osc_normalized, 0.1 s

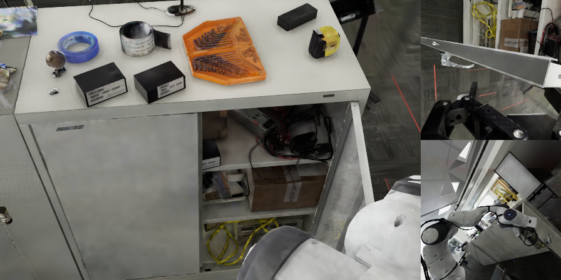R 606 -174 -99, 50 34 -80, 69 40 60, 88. Camera -28 6 855, 63 22 -75, 34 -94 0

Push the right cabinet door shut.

[0.004, 0.071, -0.001, 0.004, 0.003, 0.033, -1.00]
